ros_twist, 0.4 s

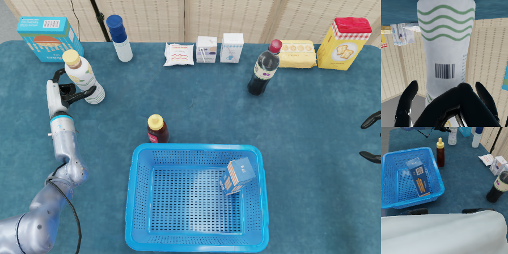R 410 -351 305, 19 76 -62, 97 -24 0, 52, tips -14 89 123, -27 132 142, -29 79 90, -40 82 72, -55 80 61. L 636 325 111, 80 -60 0, 60 80 0, 87, tips 20 78 134, 33 151 139, 32 78 86, 43 81 68, 57 78 58. Camera 214 4 832, 37 0 -93, 4 -100 2

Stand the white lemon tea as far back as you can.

right_twist: {linear: {x: 0.000, y: 0.000, z: 0.000}, angular: {x: 0.00, y: 0.00, z: 0.00}}
right_gripper: {position: 0.057}
right_thumb: {thumb_x: 0.000, thumb_y: 0.000, thumb_z: 0.000}
right_index: {index_x: 0.000, index_y: 0.000, index_z: 0.000}
right_middle: {middle_x: 0.000, middle_y: 0.000, middle_z: 0.000}
right_ring: {ring_x: 0.000, ring_y: 0.000, ring_z: 0.000}
right_little: {little_x: 0.000, little_y: 0.000, little_z: 0.000}
left_twist: {linear: {x: -0.025, y: 0.022, z: 0.007}, angular: {x: 0.00, y: -0.02, z: 0.01}}
left_gripper: {position: 0.093}
left_thumb: {thumb_x: 0.000, thumb_y: 0.000, thumb_z: 0.000}
left_index: {index_x: 0.000, index_y: 0.000, index_z: 0.000}
left_middle: {middle_x: 0.000, middle_y: 0.000, middle_z: 0.000}
left_ring: {ring_x: 0.000, ring_y: 0.000, ring_z: 0.000}
left_little: {little_x: 0.000, little_y: 0.000, little_z: 0.000}
